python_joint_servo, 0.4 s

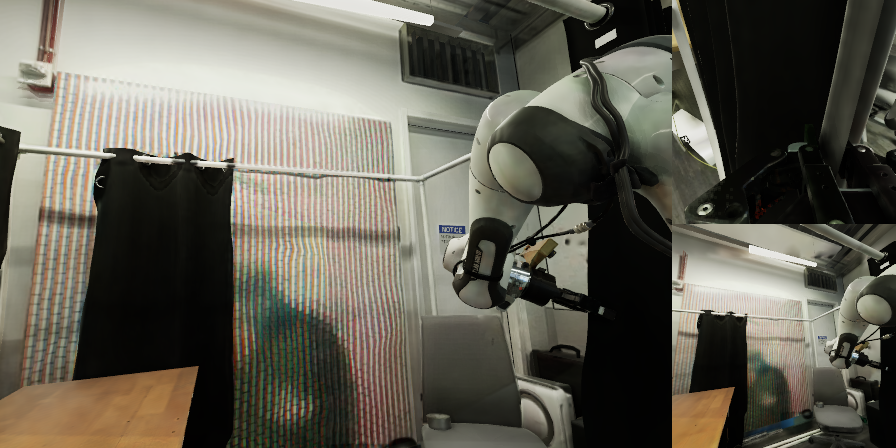R joints -105 -31 84 -124 -34 102 -69, 365 -301 236, -53 -73 -43, -81 59 1, 11. Camera -77 504 328, 90 -39 17, -39 -92 -5
arm.servo_j([-1.835, -0.546, 1.469, -2.171, -0.585, 1.776, -1.198])
arm.gripper.move(0.011)

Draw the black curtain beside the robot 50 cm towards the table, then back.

arm.servo_j([-1.826, -0.545, 1.460, -2.181, -0.597, 1.793, -1.197])
arm.gripper.move(0.004)
